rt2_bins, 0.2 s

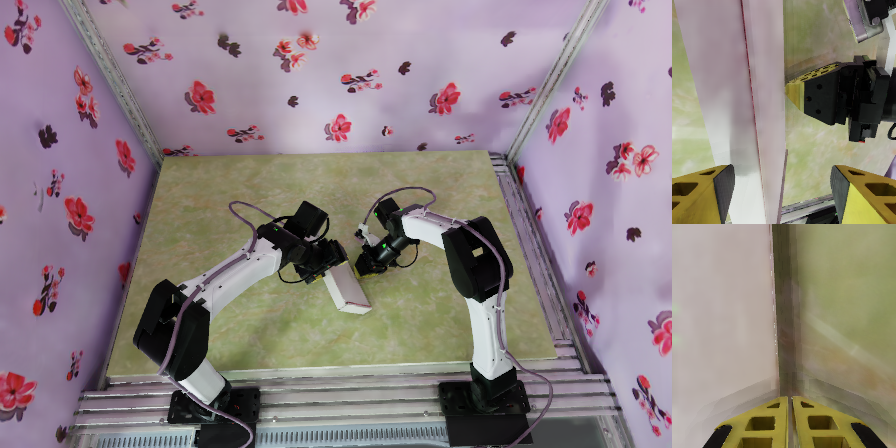R 316 -41 23, -26 61 -74, 28 -69 -67, 0. L 284 35 139, 18 -48 -86, 29 -81 51, 54. Camera -150 43 986, 55 -2 -84, -3 -100 1

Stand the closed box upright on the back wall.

0 128 127 128 127 128 128 255 130 123 131 134 130 128 107
